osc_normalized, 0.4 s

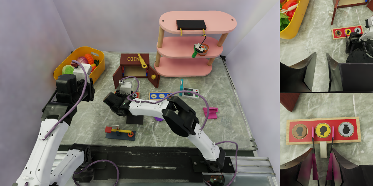R 340 133 38, 85 -2 -53, -3 -100 -1, 36. L 271 277 233, 86 -13 -50, -15 -99 1, 18. Camera -144 44 846, 55 1 -83, 2 -100 1

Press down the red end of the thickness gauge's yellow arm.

[-0.002, 0.001, 0.017, 0.002, -0.002, 0.011, 0.18, 0.000, 0.000, 0.000, 0.000, 0.000, 0.000, 0.58]
